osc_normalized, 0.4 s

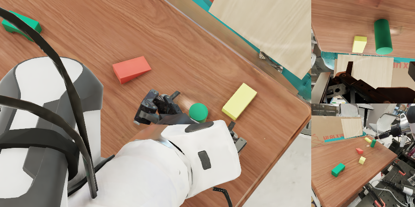R 566 -155 91, 67 15 -72, -21 98 1, 88. Camera 349 -262 744, 26 24 -94, 69 -73 0

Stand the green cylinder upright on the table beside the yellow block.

[-0.009, -0.006, 0.035, -0.005, 0.006, -0.001, -1.00]
